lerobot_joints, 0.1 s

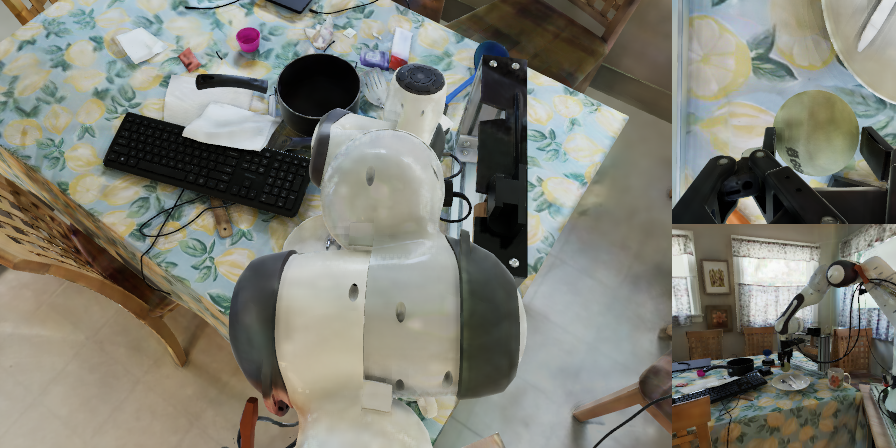R joints -12 35 -15 -106 14 140 -15, 581 -287 77, 1 0 -100, 33 94 1, 61. Camera 136 -8 971, 43 -15 -89, -34 -94 0
{"j1.pos": -12.5, "j2.pos": 34.8, "j3.pos": -14.9, "j4.pos": -105.8, "j5.pos": 14.5, "j6.pos": 140.3, "j7.pos": -15.5, "grip.pos": 73}

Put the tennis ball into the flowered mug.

{"j1.pos": -6.5, "j2.pos": 24.5, "j3.pos": -17.8, "j4.pos": -115.5, "j5.pos": 11.1, "j6.pos": 139.2, "j7.pos": -8.9, "grip.pos": 25}
